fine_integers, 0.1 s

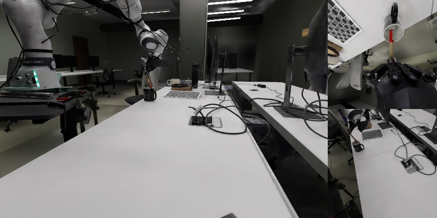R 495 470 201, -34 51 -79, -81 -58 -3, 10. Camera 507 -928 288, 8 96 -25, 100 -8 -1
49451,47026,20105,-24065,12253,8114,1000

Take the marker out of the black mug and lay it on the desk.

47840,43140,20654,-25735,11609,6515,0
